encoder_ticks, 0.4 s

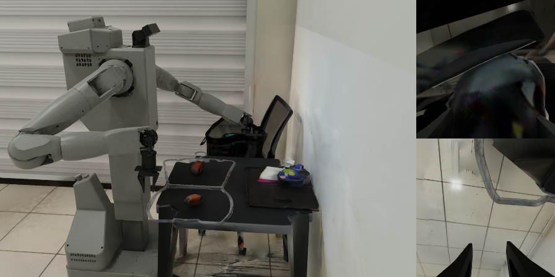R joints 53 -50 -28 142 50 -16 95, 212 -414 135, -1 -19 -98, 99 14 -4, 33. L joints 42 53 -61 -61 8 -24 71, 581 390 -27, -8 -54 -84, -96 27 -8, 68. Camera 589 -1689 830, -10 93 -34, 99 11 0
2649,1474,1727,3662,2616,1865,3133,33,2521,2653,1348,1355,2138,1772,2850,68

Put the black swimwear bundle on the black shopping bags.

2653,1478,1728,3664,2619,1865,3130,34,2549,2726,1383,1264,2200,1816,2914,58
